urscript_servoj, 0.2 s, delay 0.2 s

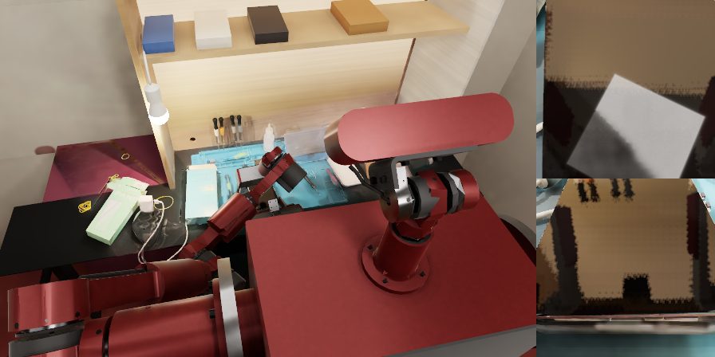R joints 120 -108 -132 -61 -46 47 59, 551 32 23, 92 9 -38, 10 -100 0, 78. L joints -120 -118 135 -59 21 81 -57, 633 44 45, 50 4 -86, 8 -100 0, 85. Camera -185 177 962, 66 -13 -74, -19 -98 0
servoj([2.0982, -1.8917, -2.2983, -1.0642, -0.7949, 0.8216, 1.0355]) # right
rq_move(40) # right
servoj([-2.0870, -2.0557, 2.3617, -1.0264, 0.3703, 1.4204, -0.9955]) # left
rq_move(20) # left

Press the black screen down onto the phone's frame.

rq_move(57) # right
servoj([-2.0891, -2.0576, 2.3653, -1.0271, 0.3737, 1.4284, -0.9944]) # left
rq_move(21) # left
